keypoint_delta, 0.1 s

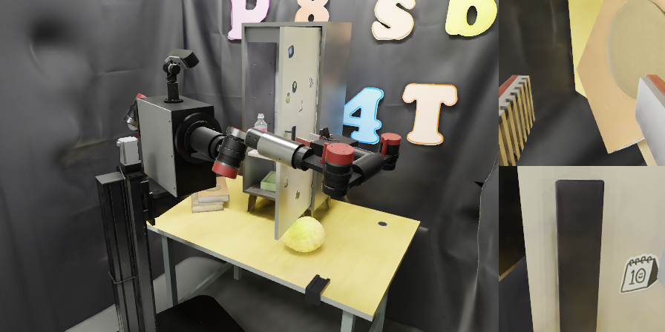R 195 346 1222, -70 -7 71, 71 0 70, 69. L -271 715 1813, 64 41 65, -28 91 -30, 42. Camera 902, 0 34 94, 100 0 0

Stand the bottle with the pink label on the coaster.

R500500500497500497503501503 L498495498500496501497504498
